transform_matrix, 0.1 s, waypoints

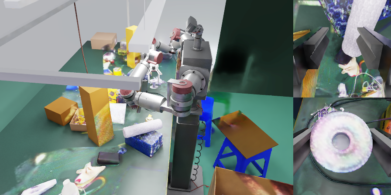R 229 -291 158, -12 60 -79, 99 16 -2, 64. L 284 218 262, 14 24 -96, -68 73 8, 36. Camera 62 1369 1151, 11 -82 -56, -99 -14 0
right matrix: -0.111 0.987 -0.117 0.229 0.780 0.160 0.605 -0.291 0.615 -0.024 -0.788 0.158; gripper: 0.064
left matrix: -0.721 -0.680 0.136 0.284 -0.643 0.729 0.236 0.218 -0.260 0.083 -0.962 0.262; gripper: 0.036

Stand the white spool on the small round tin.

right matrix: -0.107 0.988 -0.114 0.241 0.780 0.154 0.606 -0.264 0.616 -0.024 -0.787 0.155; gripper: 0.044
left matrix: -0.722 -0.678 0.138 0.284 -0.641 0.731 0.236 0.218 -0.261 0.081 -0.962 0.262
